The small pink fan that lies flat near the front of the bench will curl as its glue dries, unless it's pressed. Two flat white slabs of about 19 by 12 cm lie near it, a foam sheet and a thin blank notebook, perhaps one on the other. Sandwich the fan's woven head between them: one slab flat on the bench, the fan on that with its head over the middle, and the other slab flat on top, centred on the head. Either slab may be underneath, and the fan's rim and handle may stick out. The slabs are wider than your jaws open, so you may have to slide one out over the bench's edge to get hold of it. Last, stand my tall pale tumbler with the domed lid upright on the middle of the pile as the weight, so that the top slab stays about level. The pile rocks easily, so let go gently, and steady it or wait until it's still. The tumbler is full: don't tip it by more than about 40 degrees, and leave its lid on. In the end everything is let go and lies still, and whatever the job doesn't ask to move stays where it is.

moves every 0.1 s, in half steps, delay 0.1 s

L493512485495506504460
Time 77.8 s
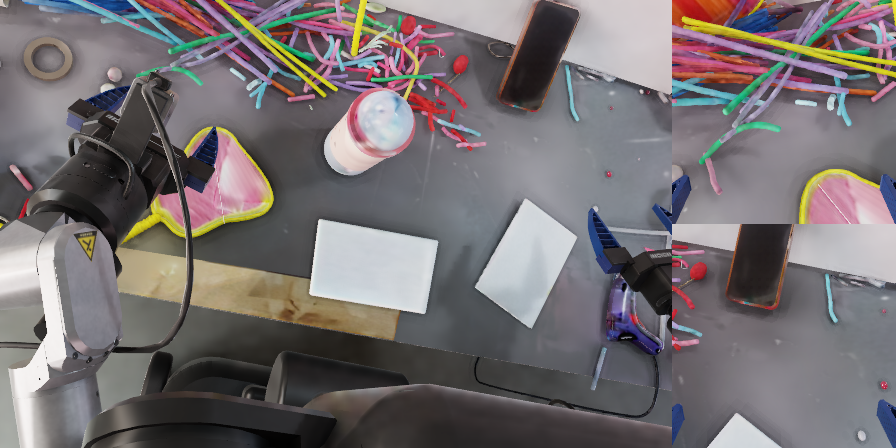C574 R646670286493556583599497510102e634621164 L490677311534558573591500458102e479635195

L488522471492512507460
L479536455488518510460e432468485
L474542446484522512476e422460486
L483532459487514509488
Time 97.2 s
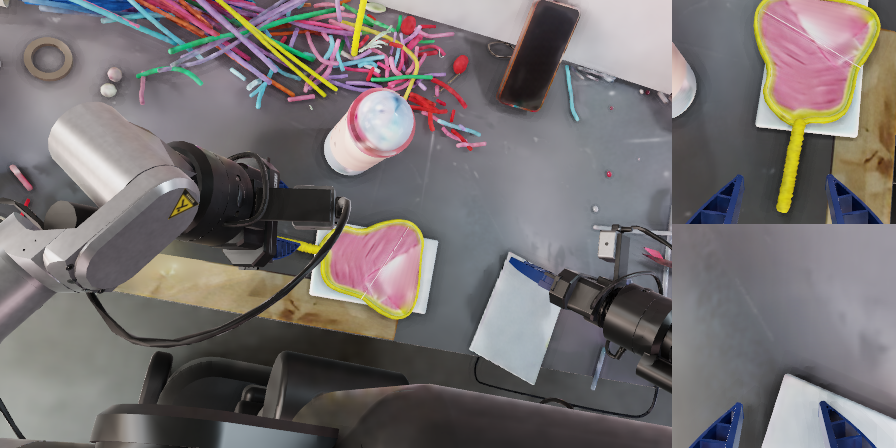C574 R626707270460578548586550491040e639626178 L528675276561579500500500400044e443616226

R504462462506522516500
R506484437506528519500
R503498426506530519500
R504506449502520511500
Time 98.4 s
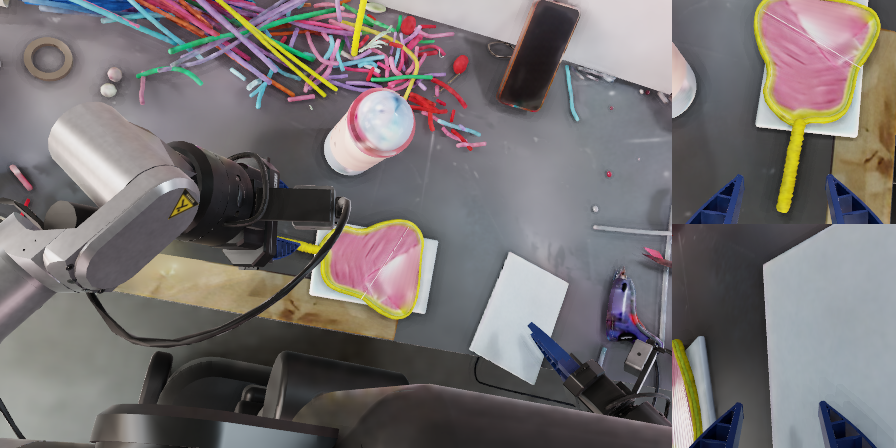C574 R626701243464558573556576467040e618618154 L528675276561579500500500400044e443616226

R504508446502518511500e485482479
R500508445500518513500
R499502438504524517500
R503508445500518513500
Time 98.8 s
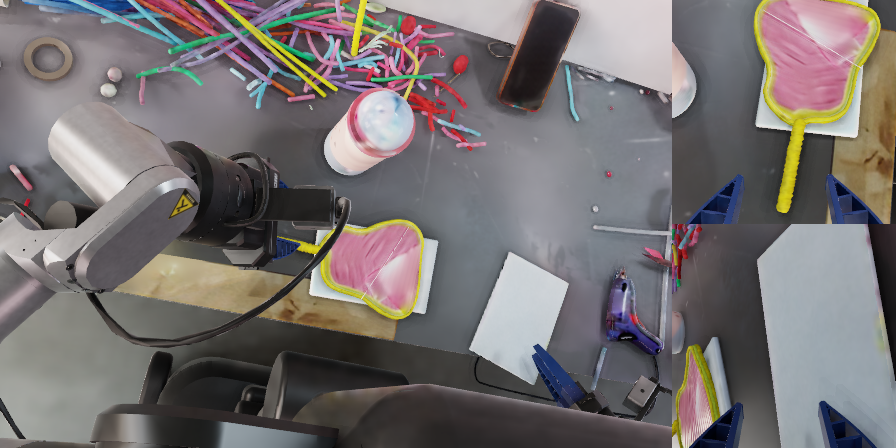C574 R626701231470551581540584463040e613616151 L528675276561579500500500400044e443616226

R504506449502520511500
R504500441506526516500e488490489
R502508448500518513500e501486489
R498512449499514511500
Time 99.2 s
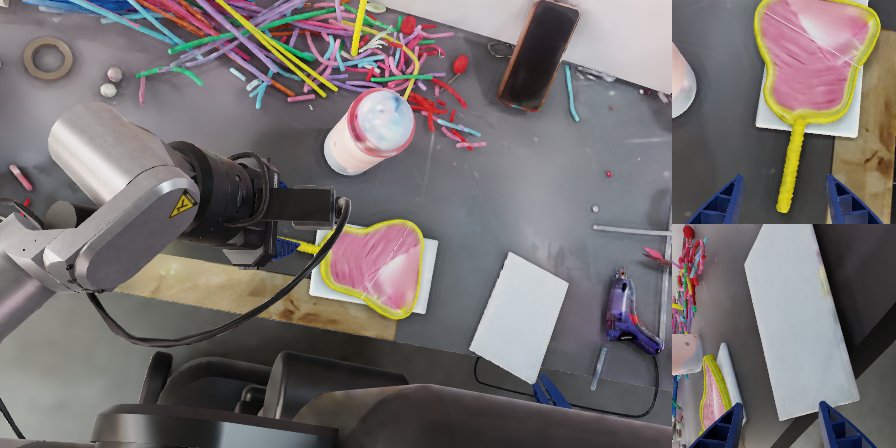C574 R627701223476546586528588461040e610615149 L528675276561579500500500400044e443616226

R499506453505520515500
R500512455502520514500
R502520475502514509500e513510509
R504526489502510506500e523516514
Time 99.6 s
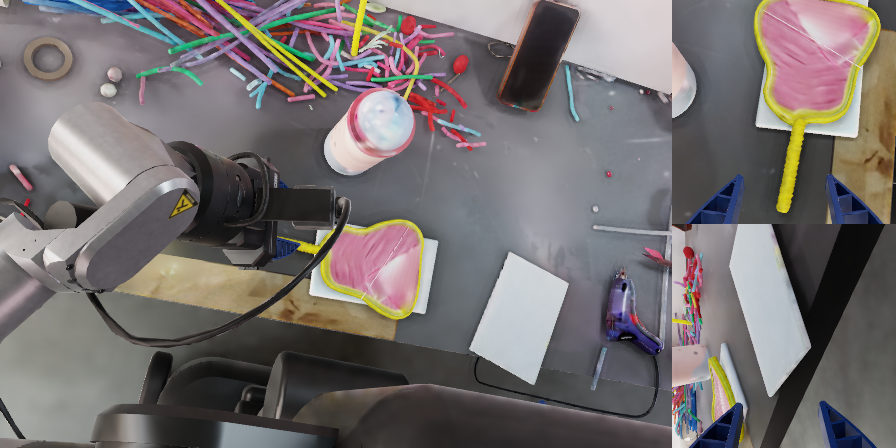C574 R628703214484541590514591461040e610616151 L528675276561579500500500400044e443616226

R495530488501506507500
R498522494502506506500
R502518496501506504500
R503514497500506503500
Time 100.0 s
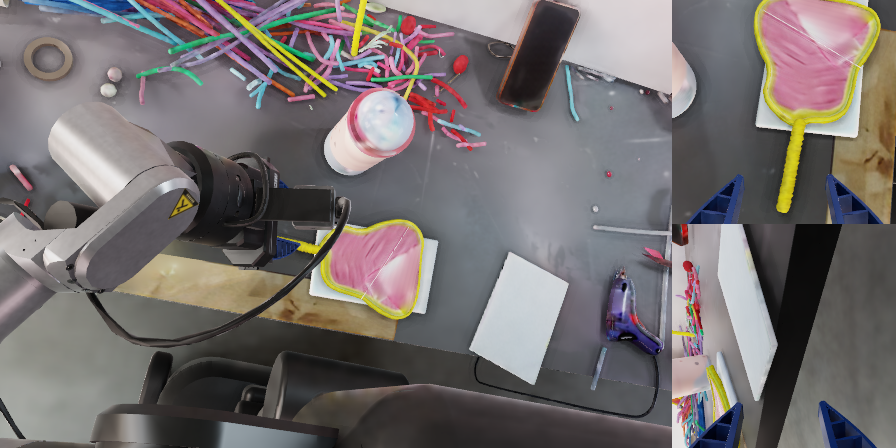C574 R627708212485540590509592461040e613620154 L528675276561579500500500400044e443616226

R503512497500506503500e515506508
R500512497e518508511
R493516492500502503500
R497510497
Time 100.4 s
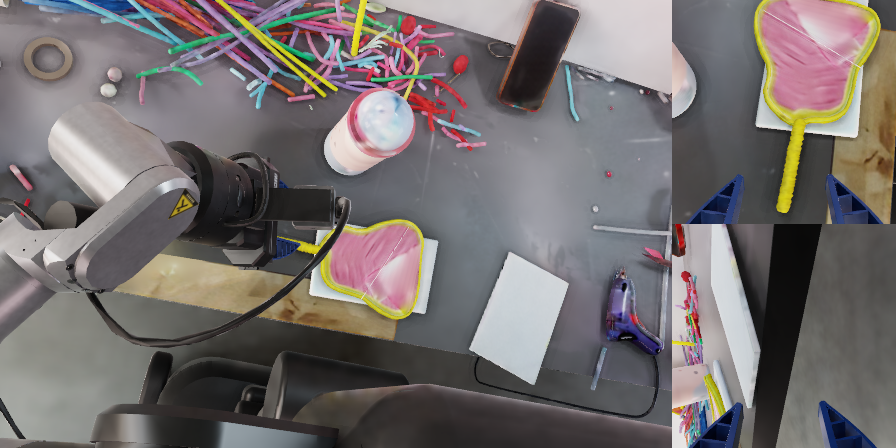C574 R627710212488540591506592461040e615621156 L528675276561579500500500400044e443616226

R500506500
hold
hold
hold
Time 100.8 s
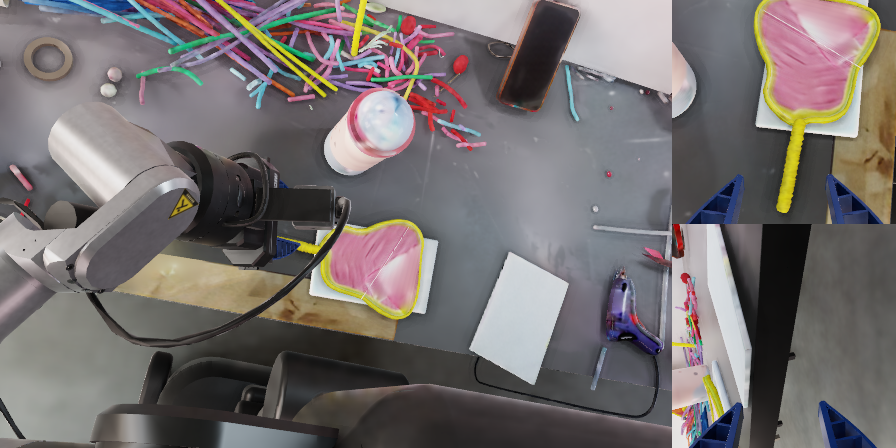C574 R627711211488539591505592461040e616623158 L528675276561579500500500400044e443616226

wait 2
R509500516
R517498532
R518496545
R514496541
R509498535
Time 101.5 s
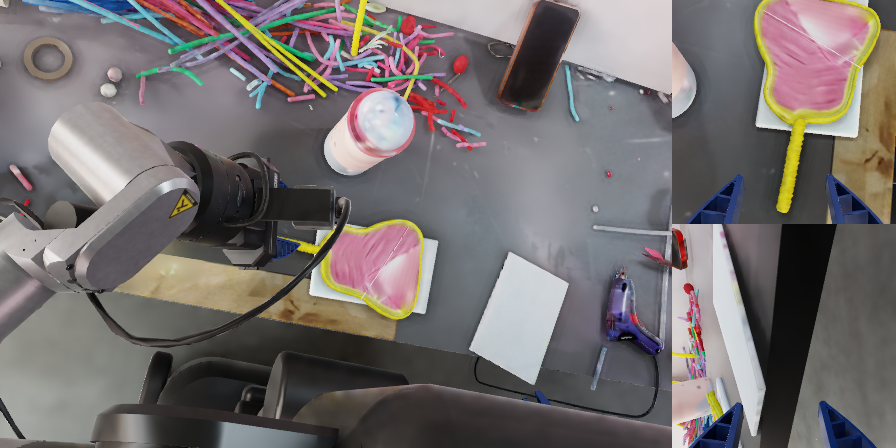C574 R631710219489539592505592461040e616623158 L528675276561579500500500400044e443616226

R504500520
R499500520
R497500521e510494496
R494500518e512494495
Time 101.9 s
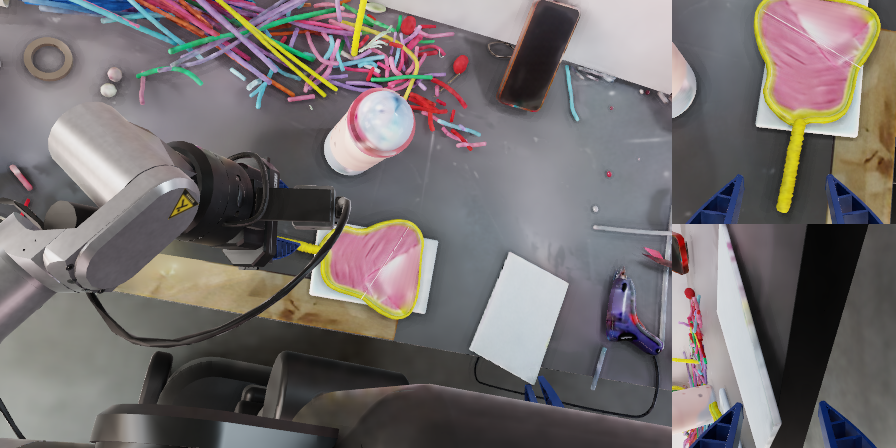C574 R632710224490539592505592462040e616622157 L528675276561579500500500400044e443616226

R489502509
R494500511
R498500510
R497502508
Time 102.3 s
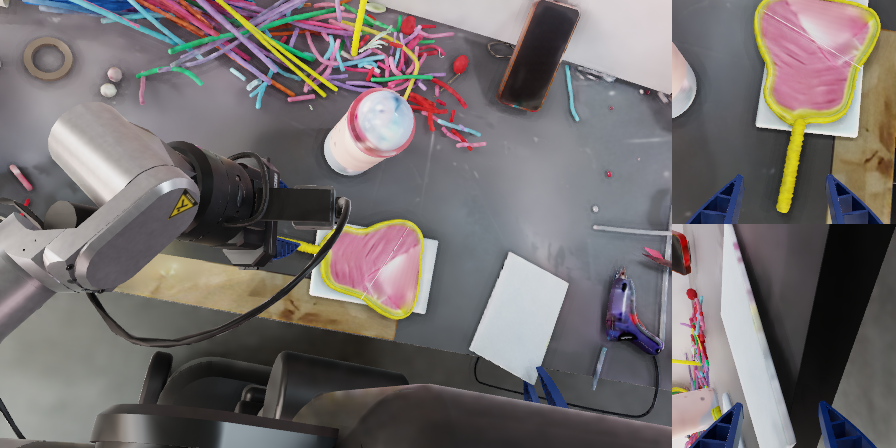C574 R631710227489539592505592462040e617622157 L528675276561579500500500400044e443616226

R495502510
R495500510
R495500504
R497502500
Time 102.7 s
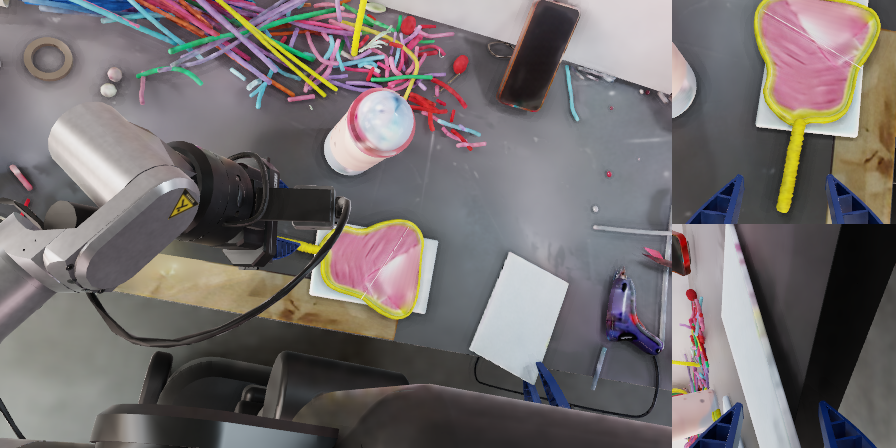C574 R631710228489539591505592461040e617622157 L528675276561579500500500400044e443616226

R496502498
R497500500
hold
hold
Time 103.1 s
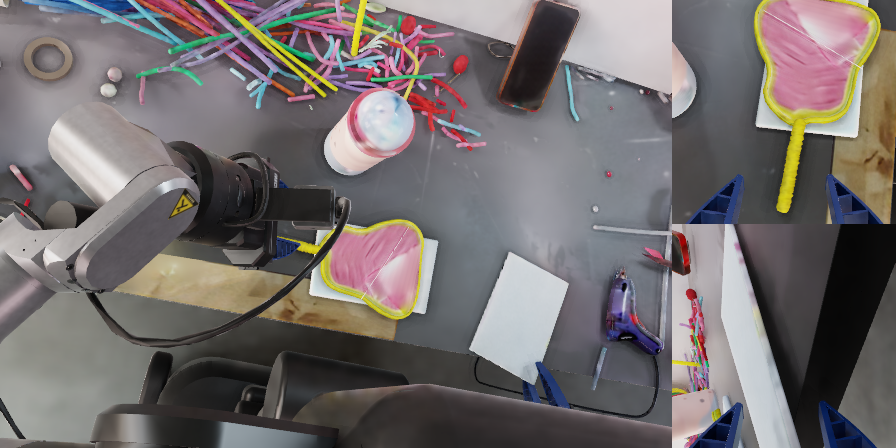C574 R631710228489539591505592461040e617622157 L528675276561579500500500400044e443616226

hold
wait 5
R500500500498500501460
R500500500498500501460
R500500500500500500474
